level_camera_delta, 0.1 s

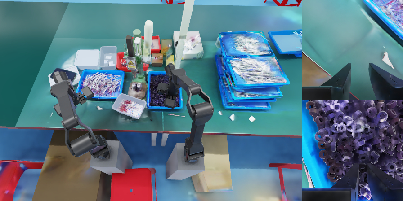R 113 896 496, -6 100 1, 23 0 97, 8. L -388 802 407, -16 97 20, 77 0 63, 21. Camera 941, 0 88 47, 100 0 0

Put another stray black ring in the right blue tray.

R500493498500500500515 L500500500
